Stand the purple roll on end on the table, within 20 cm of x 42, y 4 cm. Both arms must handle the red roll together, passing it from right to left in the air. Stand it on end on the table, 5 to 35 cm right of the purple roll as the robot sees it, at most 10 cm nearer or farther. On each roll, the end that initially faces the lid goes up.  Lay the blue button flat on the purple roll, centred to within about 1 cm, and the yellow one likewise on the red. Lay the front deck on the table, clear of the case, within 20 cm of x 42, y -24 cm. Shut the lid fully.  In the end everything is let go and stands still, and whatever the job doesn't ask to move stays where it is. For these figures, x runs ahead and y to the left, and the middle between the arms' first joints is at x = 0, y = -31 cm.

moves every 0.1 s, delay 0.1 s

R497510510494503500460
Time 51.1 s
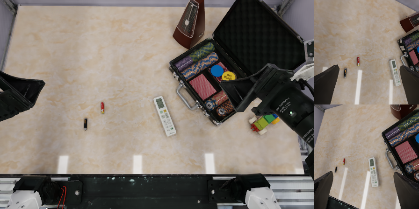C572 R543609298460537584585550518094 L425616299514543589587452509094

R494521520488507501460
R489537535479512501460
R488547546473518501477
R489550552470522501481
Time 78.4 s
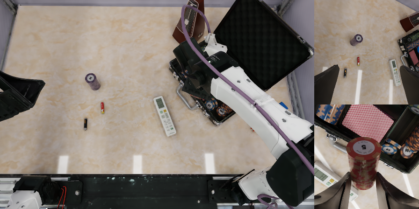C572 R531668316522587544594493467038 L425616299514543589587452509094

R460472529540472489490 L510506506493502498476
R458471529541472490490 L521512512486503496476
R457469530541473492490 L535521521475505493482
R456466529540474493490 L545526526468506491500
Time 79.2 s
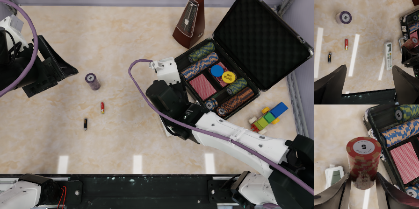C572 R510672320496552585595474520038 L444631315528577557584452524070

R453464522536477499490 L555523515463506486500
R450466519536475499490 L555525512462507486500
R444465518535473500490 L551524509467506488500
R440462517535472501490 L547520507472505490500
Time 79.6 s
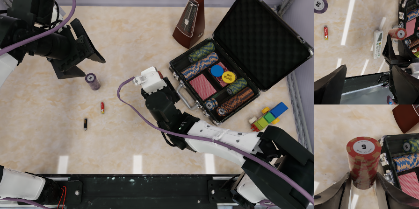C572 R501675324480535591584459535038 L460641325539588528581453535070

R437458520531477505490 L541519505481503492500
R436455521527482508490 L538516507487501494500
R448450517522488511490 L526509501492500496500
R459442514520492514490 L517500499495500496500
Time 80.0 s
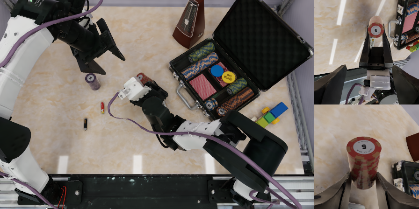C572 R488679328465527590572447544038 L470649329543589513580456540070

R473442509517495515490 L509494496497500497500
R480447507515497514490 L506491496498500497500
R482451506513497514490 L505492496498500497500
R482451506513497514490 L505494495498500497500
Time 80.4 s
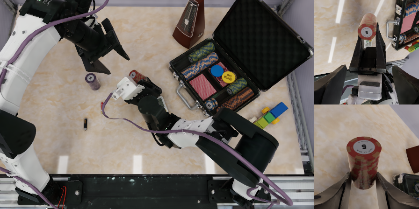C572 R486676329462523590572446544038 L472649330544589514580455540070

R483453505512497514490 L504496494497500498500
R486459504510498513490 L503498495
R492468503508499510490 L502498496
R497476502506500508490 L501500497
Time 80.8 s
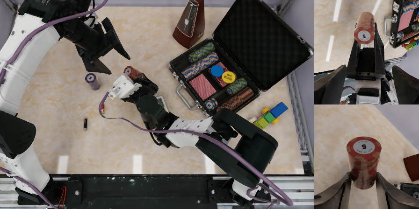C572 R482670330459514590575448542038 L472647329546588512579454541070

R500481502504500506490 L500501498
R500487501503500504490 L500502499
R501493501 L500502500
L500502500
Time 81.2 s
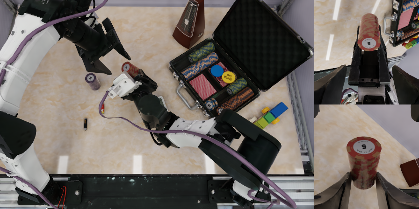C572 R481664331458507591578451540038 L473647328546588511579454541070

R502506500 L500502501
R501507500 L499502501
R502507500 L499502501
R502507500
R502507500
R501506500
R501506499
R501506499
R501506499
R502506500
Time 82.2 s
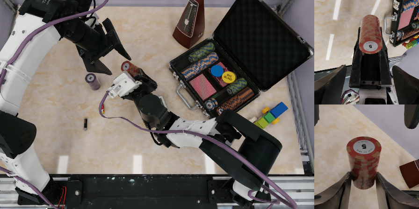C572 R481664331458507590578451540038 L473647328546588511579454541070

R501505500
R501505500
R500504499
R501503499
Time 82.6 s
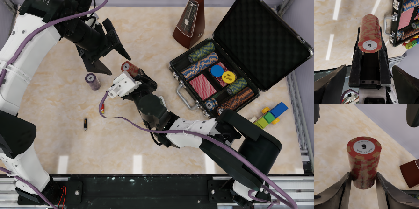C572 R481664331458508590577451540038 L473648328546588511579454541070

R501503499
R501503500 L503509504
R501503500 L506516508
R501503500 L509523511
R500503499 L511526510
R500503499 L510520507
R500503499 L510515506
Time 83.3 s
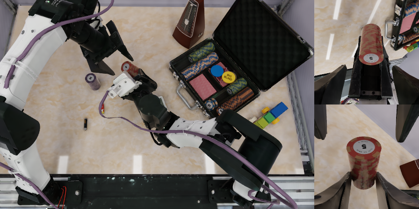C572 R481664331458508590577451540038 L475654331545589510579455542070

R501503500 L508511505
R501503500 L508511504
R501503500 L505510503
R501503500 L506510502
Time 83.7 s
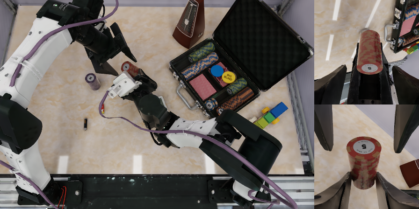C572 R481664331458508590577451540038 L477657332546588511579454541070

R500502500 L505510502
L506511502
L506512502
L505510502
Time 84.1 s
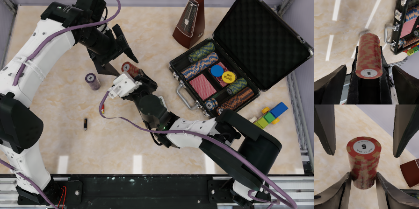C572 R481665331458508590577451540038 L478659332546588511579454541070

L504507501
L502505500
L502503500
L501503500
